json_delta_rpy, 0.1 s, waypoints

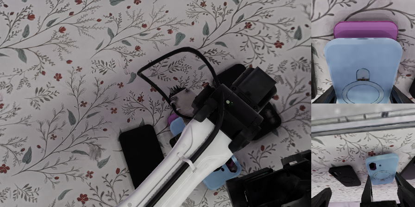R 95 -98 97, 37 -2 -93, 8 100 1, 95. L 185 -49 30, 0 -1 -100, 12 -99 1, 75. Camera 126 83 746, 23 -11 -97, -42 -91 1

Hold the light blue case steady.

{"right": {"position": {"x": -0.1, "y": -0.1, "z": 0.0}, "rotation": {"roll": -0.1, "pitch": 0.1, "yaw": 0.3}}, "left": {"position": {"x": 11.8, "y": -0.8, "z": -1.1}, "rotation": {"roll": 0.1, "pitch": 0.4, "yaw": 0.1}, "grip": 0.36}}
